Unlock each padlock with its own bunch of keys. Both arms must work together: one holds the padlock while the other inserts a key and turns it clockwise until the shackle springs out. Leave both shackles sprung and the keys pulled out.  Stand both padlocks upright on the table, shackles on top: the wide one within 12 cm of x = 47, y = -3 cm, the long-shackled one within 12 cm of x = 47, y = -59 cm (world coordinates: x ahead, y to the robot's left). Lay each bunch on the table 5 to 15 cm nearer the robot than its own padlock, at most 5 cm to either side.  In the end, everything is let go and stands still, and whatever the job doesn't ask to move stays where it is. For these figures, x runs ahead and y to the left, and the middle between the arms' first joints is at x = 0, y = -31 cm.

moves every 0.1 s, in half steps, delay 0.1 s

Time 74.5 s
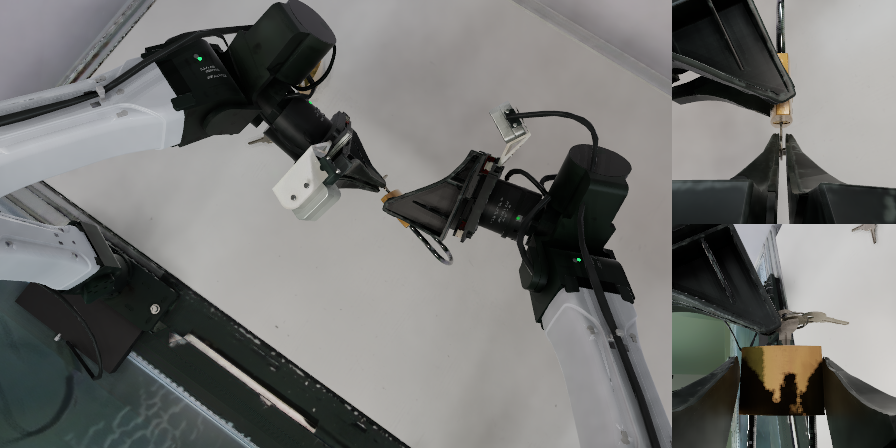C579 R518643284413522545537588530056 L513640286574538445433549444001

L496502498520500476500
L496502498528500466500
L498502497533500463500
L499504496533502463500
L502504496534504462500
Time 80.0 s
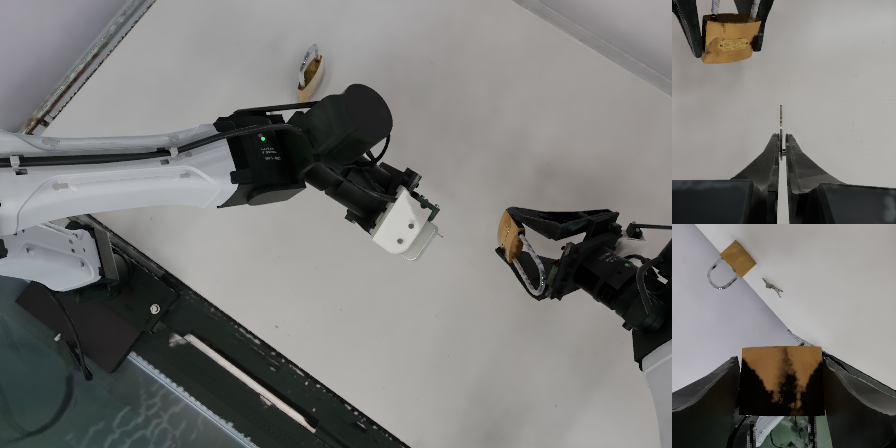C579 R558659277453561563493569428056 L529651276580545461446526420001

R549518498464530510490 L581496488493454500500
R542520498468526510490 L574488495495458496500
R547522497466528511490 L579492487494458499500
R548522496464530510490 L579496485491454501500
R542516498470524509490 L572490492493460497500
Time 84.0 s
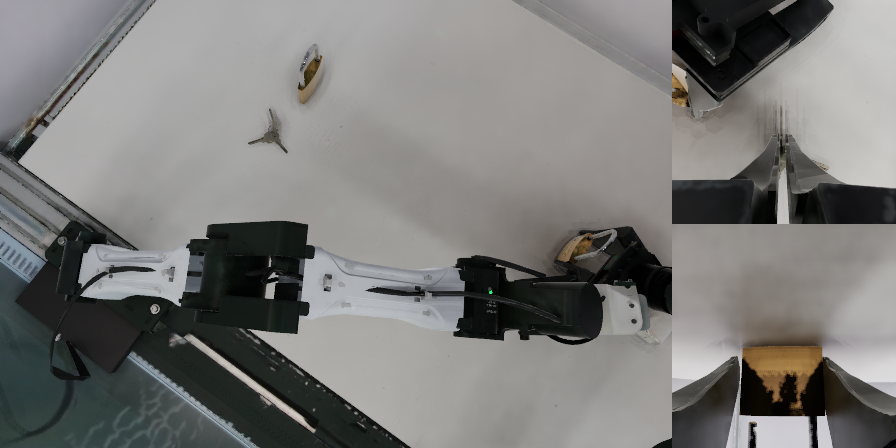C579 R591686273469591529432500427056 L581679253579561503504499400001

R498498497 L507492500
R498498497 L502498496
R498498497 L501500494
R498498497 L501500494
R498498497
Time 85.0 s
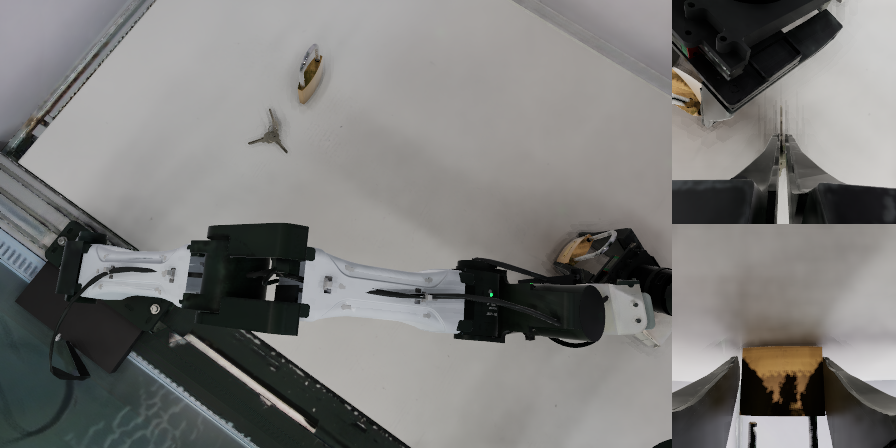C579 R590686272468591527432498427056 L582678254581558505506500400001

hold
hold
R503500501502500499527 L498502501500500500530
R503500501502500499527 L498502501498500501530
R501500502502500499525 L498502501498500501525
R502498503
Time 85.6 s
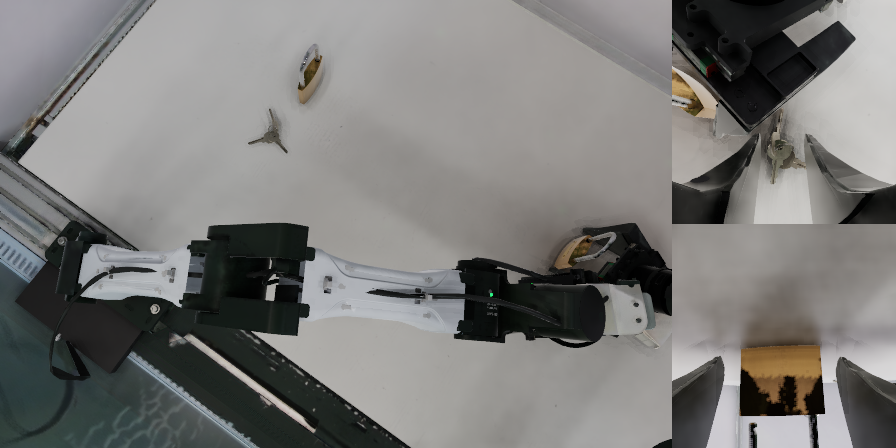C579 R590686272468591527432497427080 L582678254581558505506500400030

R502498503
R502498503
R502498503
R502494503 L497496499
R502490503 L497492499
R504482499 L496480501
R508474497 L494466499
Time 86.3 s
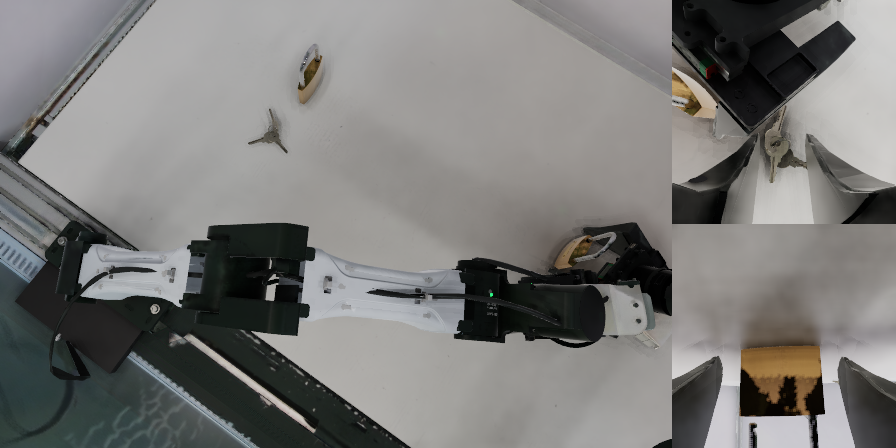C579 R590686272468591527432497427082 L582678253581559505506500400030

R510460493 L490444500
R513446491 L487422499
R516428491 L478394500
R517416489505496497500 L472362498500500493500
R519398485505496497500 L462328497499500488500
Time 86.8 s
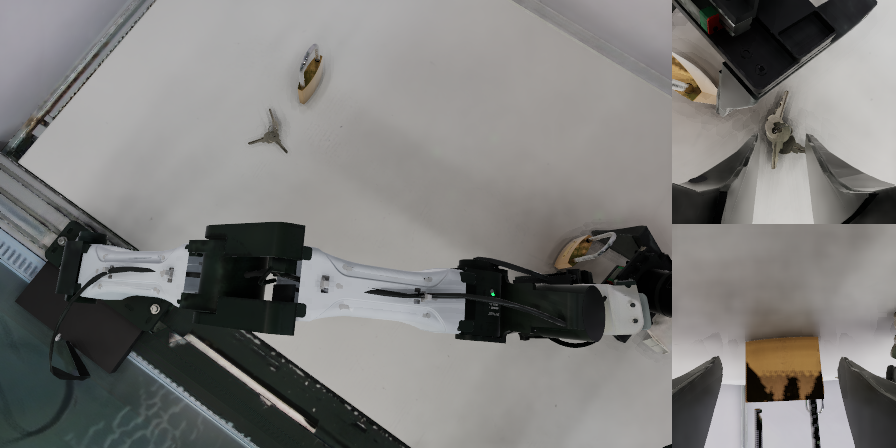C579 R593683270467591526430495429082 L579677253577563505506501400030

R510414486505496497500 L469352497499500488500
R509410482503496498500 L456366496500500493500
R509402477 L443388495
R512386475 L429398495
R510404479503494498500 L439418496
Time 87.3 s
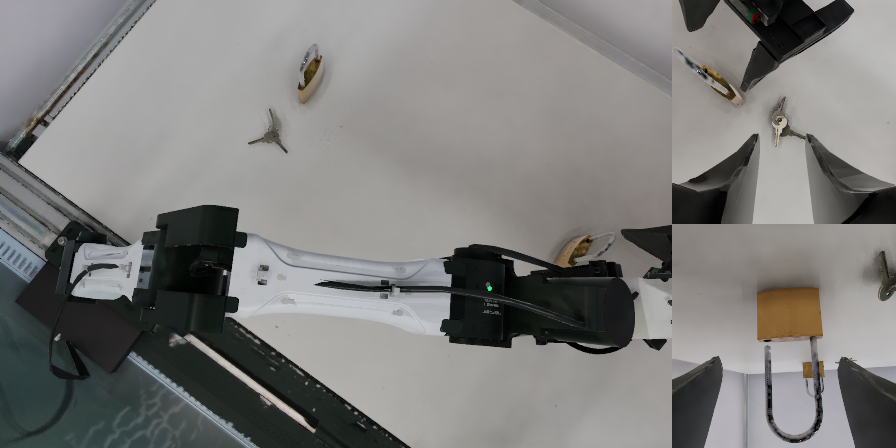C579 R597670269468591527430497429082 L575653253581558504505500400030

R498434479 L456438499
R486464483 L471464500
R485476489 L477488501
R491476494 L479492502
R493478497 L484488501
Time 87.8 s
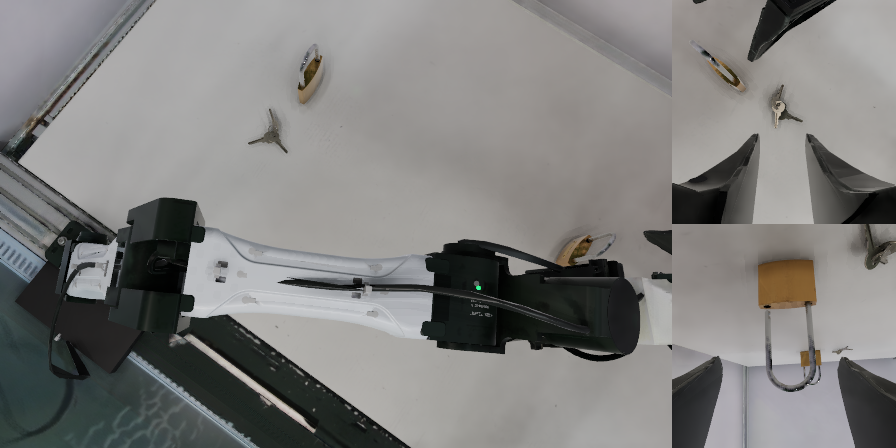C579 R598663266467591527431496428082 L570646253581559504505500400030

R497480499 L486484500
R499486503 L490476500
R502494503 L496476501
R502500503 L499486503
R501504502 L502498503
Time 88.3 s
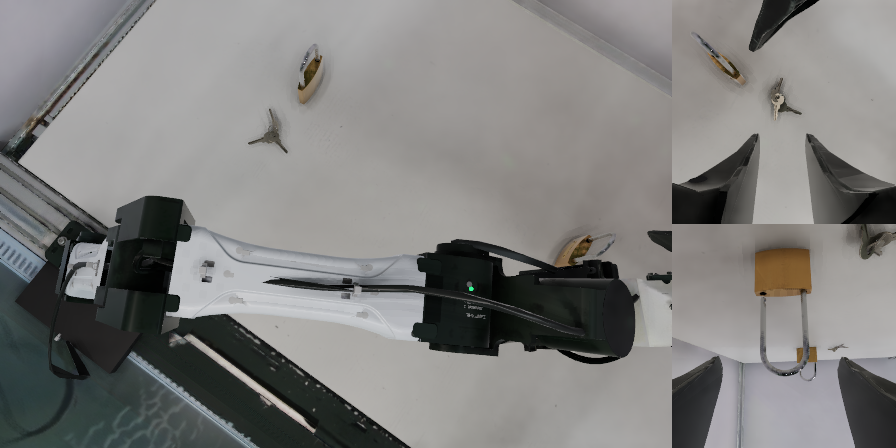C579 R598660266468591528432498427082 L568643252581559504505500400030

R501504502 L504510502
R501506502 L504510502
R501506502 L504510502
R501504502 L503510501
R501504502 L503510501
R501504502 L503510501
R501504502 L503510501
R501504502 L503510501
R501504502 L503510501
R501504502 L503510501
R501504502 L503510501
R501504502 L503510501
R501504502 L503508501
R501504502 L502508499
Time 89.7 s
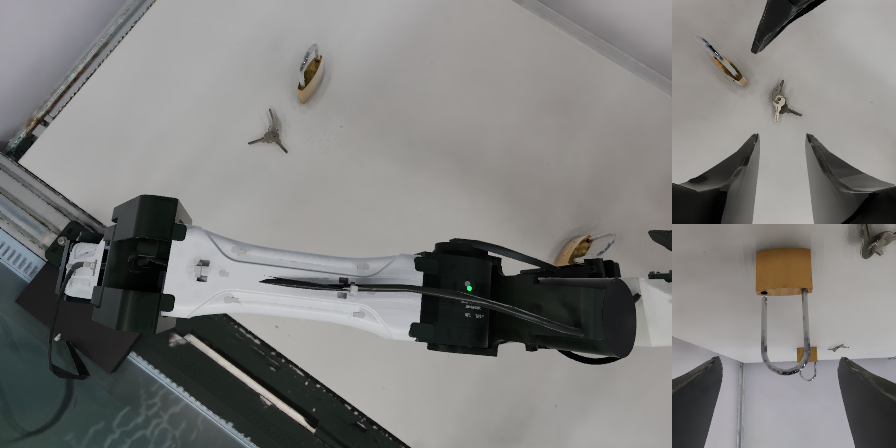C579 R598659266469591528432499427082 L568643252581558504505500400030

R500504500 L502506499
R500504500
R500504500
R500504500
R500504500 L500496500
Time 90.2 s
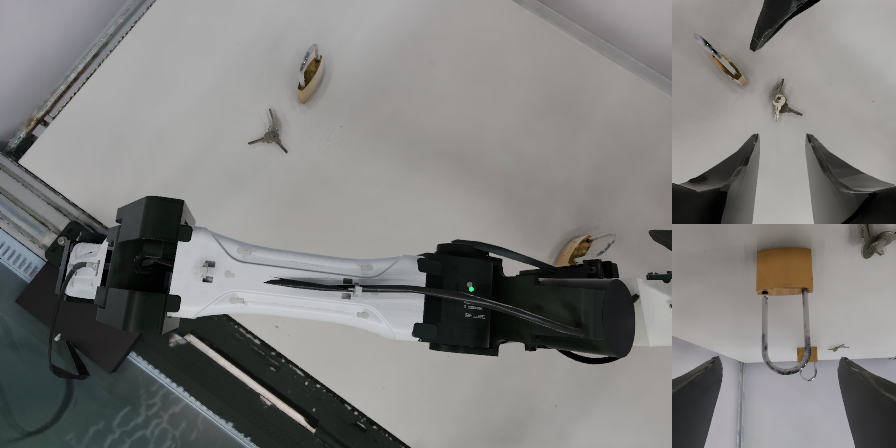C579 R598659266469591528432499427082 L568644252580559504505500400030

R500504500
R500504500 L500496500
R500504500 L500496500
R500504500
hold
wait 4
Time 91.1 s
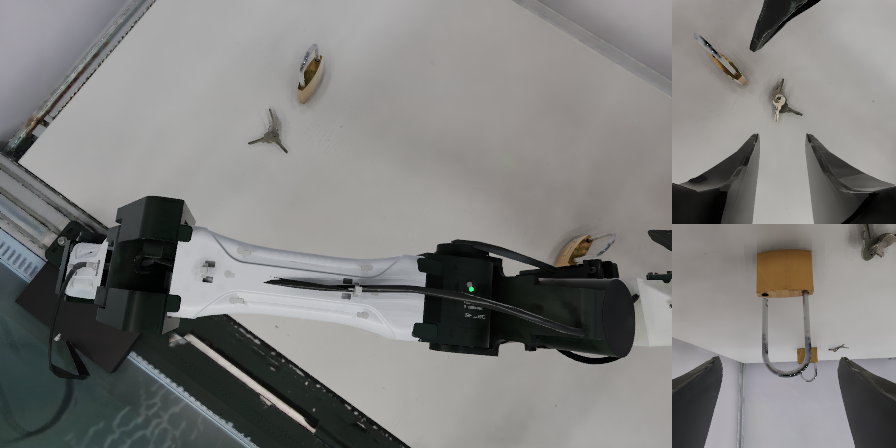C579 R598660266468591528432499427082 L568644252580559504505500400030

hold
hold
hold
hold
hold
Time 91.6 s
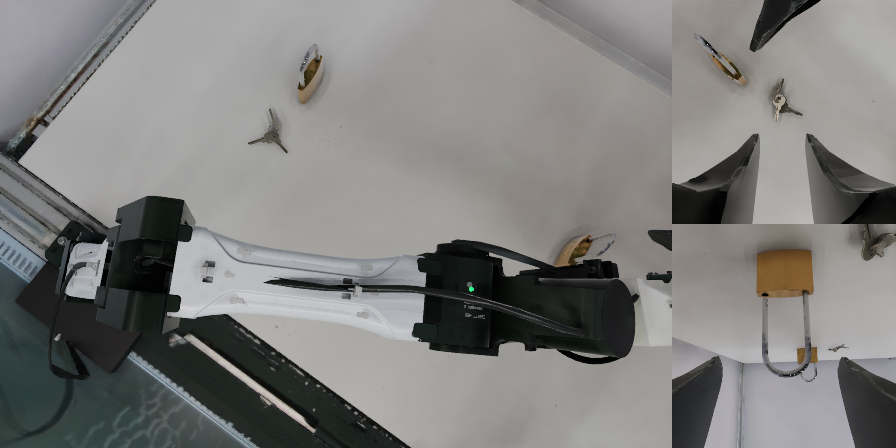C579 R598660266468591528432499427082 L568644252580559504505500400030

done
